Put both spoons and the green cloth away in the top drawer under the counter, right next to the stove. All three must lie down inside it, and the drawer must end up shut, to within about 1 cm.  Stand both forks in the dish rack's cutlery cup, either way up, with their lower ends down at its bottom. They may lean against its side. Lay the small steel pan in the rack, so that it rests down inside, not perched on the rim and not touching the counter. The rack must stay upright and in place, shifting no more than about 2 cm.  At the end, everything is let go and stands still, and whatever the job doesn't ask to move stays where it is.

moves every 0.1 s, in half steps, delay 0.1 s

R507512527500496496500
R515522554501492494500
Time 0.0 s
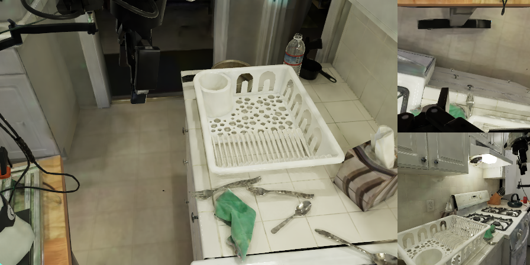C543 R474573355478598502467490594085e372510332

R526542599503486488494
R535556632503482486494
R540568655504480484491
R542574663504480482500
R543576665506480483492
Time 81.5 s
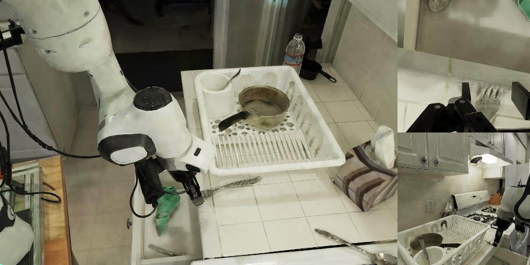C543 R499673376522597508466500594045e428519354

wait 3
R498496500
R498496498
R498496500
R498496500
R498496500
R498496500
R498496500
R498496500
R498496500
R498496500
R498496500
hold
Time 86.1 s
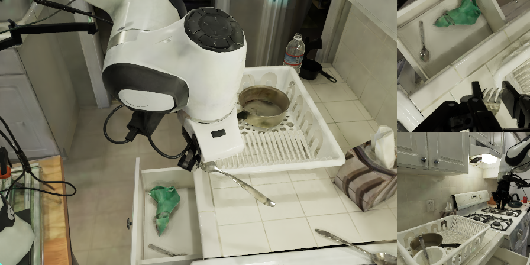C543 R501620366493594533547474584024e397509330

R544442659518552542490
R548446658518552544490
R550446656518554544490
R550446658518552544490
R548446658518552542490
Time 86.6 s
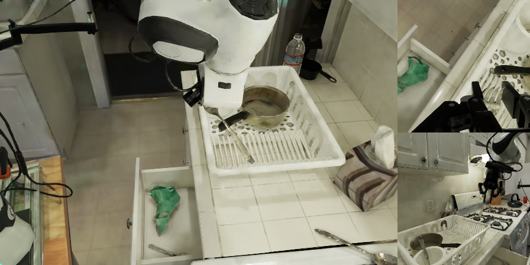C543 R504606398485582555576474560024e404509338

R546450661516550540490
R541456665516548540490
R539468671514544538490
R538480675513540533490
R538498679511536529490
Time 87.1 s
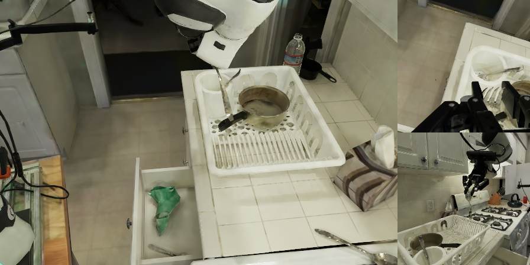C543 R508592429485567573593484534024e409511347

R538510683508534525490
R533524684506530523490
R531534686504528519490
R530538676504524517490
R529542664503522514490
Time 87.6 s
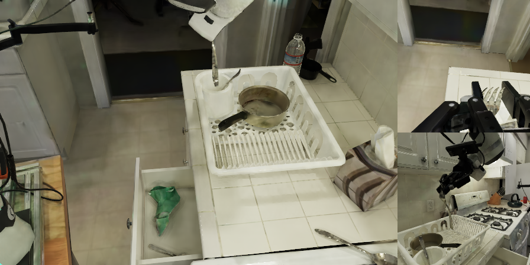C543 R508589462489556582598493518024e413514359

R531540630501518512490
R534538602499516510490
R534534564495514510490
R532530537495512508490
R528526521493510505490
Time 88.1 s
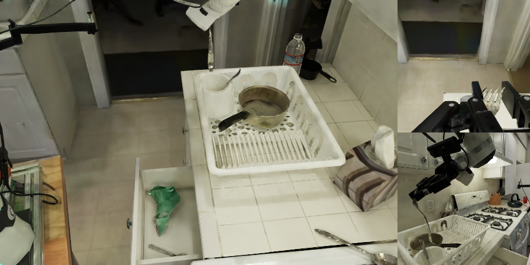C543 R508592482491552585599497512024e417519369

R525524515493508505490
R523526512493508505490
R523528512493508505490
R519528510494506503490
R513522509494504503490
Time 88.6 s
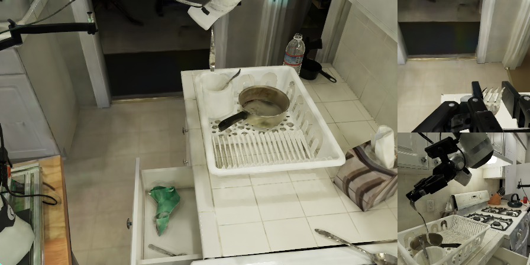C543 R510593483493553585600499510024e418520371

R507512507
hold
R498496498
R496494496
R497496494
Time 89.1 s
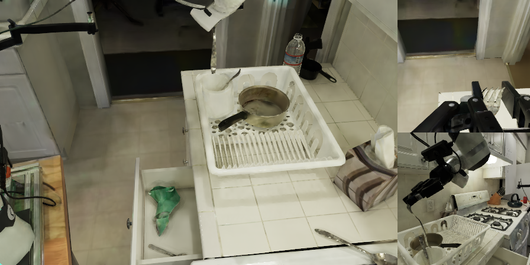C543 R512595485493554584600500508024e420522373

R495498493
R495498493
R494498495
R494498495
R492498495
R492498495
R492498495
R494500495
R494500495
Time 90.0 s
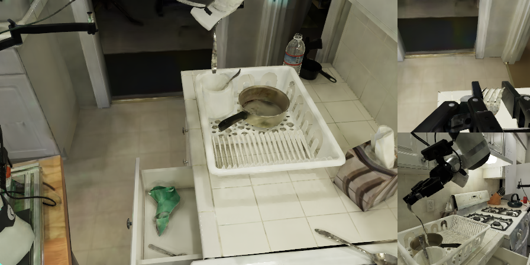C543 R512595484493555583600500508024e420521373

R496500498
hold
hold
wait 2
R500534496
R501568492
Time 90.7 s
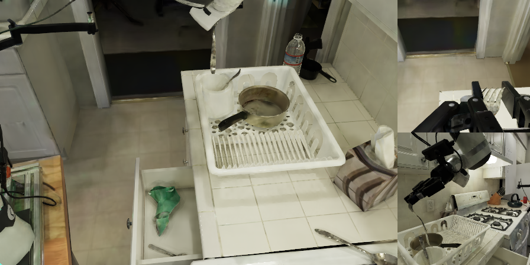C543 R512595484493555583600500508024e419521373

R503606490
R509632491
R517638494504500496490
R521636494505502494490
R522610498505502494490
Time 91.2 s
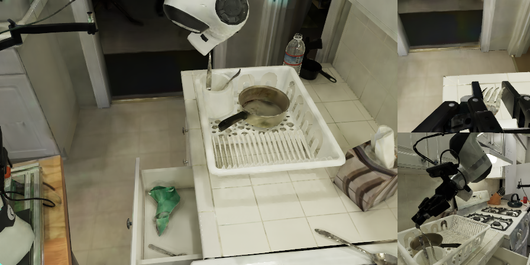C543 R509613480491556583600503509024e422524376

R522586502505502494490
R521550506505502494490
R521524508505502494490
R519510510505502494520
R519506512505502494520
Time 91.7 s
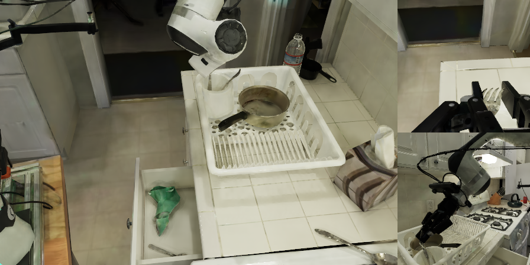C543 R510626479491556582600503509024e426528379

R519506512505502494520
R519506510505502494513
R519506510505502494500
R517508508
R512508505
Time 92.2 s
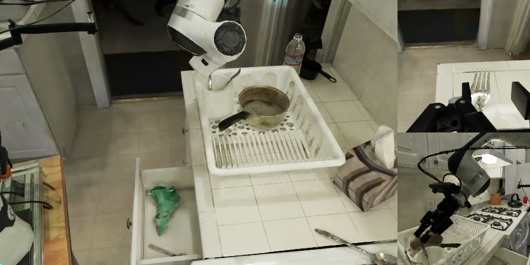C543 R511626480493555584600500508044e426528379

R506506505
R502502502
hold
hold
hold
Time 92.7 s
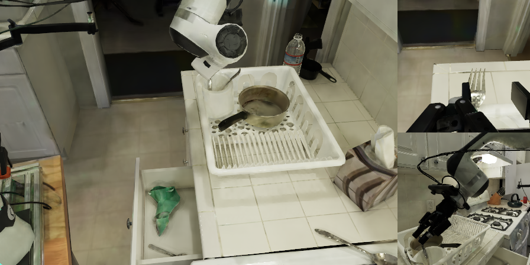C543 R513627480494554584600499508044e427529379

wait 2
R501482470
R504466442
R515454393490494495500
R519446351485488492500
R522454323475478487495
R523466311469474487495
R526482310463470484493
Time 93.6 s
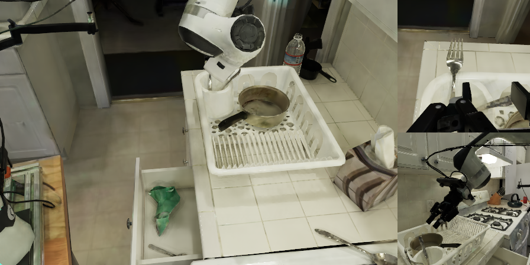C543 R522621461496562578599491513041e427525373

R527494314461470484500
R528500320460468482495
R532502322458466482500
R538502325458466482495
R544504326456466481500
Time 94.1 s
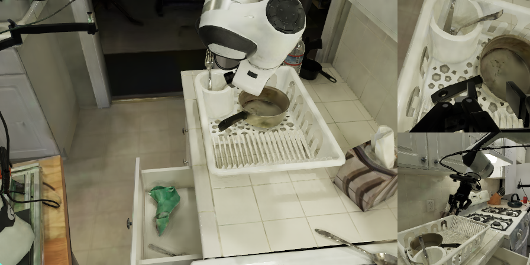C543 R532621426495581558593482532033e427522365

R546510324456468481500
R550516324454468481500
R554524325451468483500
R560534325450470481500
R568544326446472480500
